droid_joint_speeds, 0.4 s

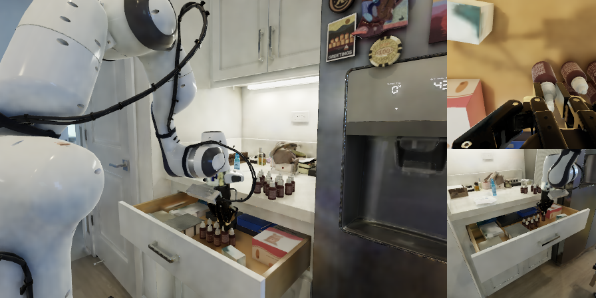R joints 1 24 -8 -130 0 162 16, 569 -81 -98, 14 -7 -99, 39 92 -1, 19. Camera -183 -369 278, 93 36 -12, 36 -93 0

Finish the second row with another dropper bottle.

[-0.02, 0.12, 0.02, 0.05, 0.01, 0.07, -0.01, 1.00]
